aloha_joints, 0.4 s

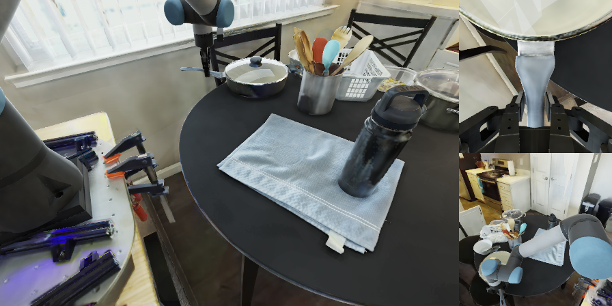R joints -149 -38 79 -131 -90 58, 556 490 78, 0 0 -100, -45 -89 0, 27. Camera 206 -389 484, 32 65 -69, 88 -48 -4
[-2.601, -0.670, 1.386, -2.286, -1.568, 1.012, 0.32]

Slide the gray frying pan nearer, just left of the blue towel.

[-2.612, -0.747, 1.516, -2.337, -1.569, 0.905, 0.00]
